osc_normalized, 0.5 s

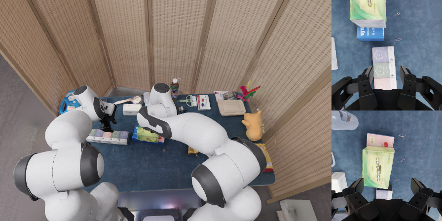R 463 35 235, 0 16 -99, -100 1 0, 85. L 472 270 194, -3 -26 -97, -99 14 -1, 48. Camera -89 -22 1199, 56 -2 -83, 0 -100 2

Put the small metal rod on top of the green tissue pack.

[0.005, 0.003, 0.000, 0.000, 0.002, 0.005, -1.00, 0.000, 0.000, 0.000, 0.000, 0.000, 0.000, -0.14]
